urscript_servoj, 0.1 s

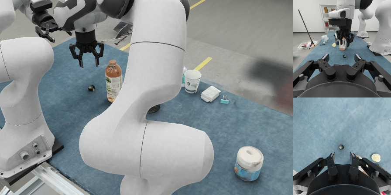R joints 29 43 37 -89 -29 121 -19, 360 348 133, 0 -1 -100, 76 -65 0, 50. L joints 63 40 -9 -92 -30 70 105, 380 537 184, -2 -94 -33, -100 2 0, 85. Camera -300 -499 766, 61 50 -61, 64 -77 0
servoj([0.5121, 0.7512, 0.6530, -1.5508, -0.5111, 2.1163, -0.3309]) # right
rq_move(104) # right
servoj([1.0932, 0.6947, -0.1540, -1.6095, -0.5318, 1.2292, 1.8399]) # left
rq_move(0) # left

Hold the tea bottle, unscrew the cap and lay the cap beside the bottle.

halt
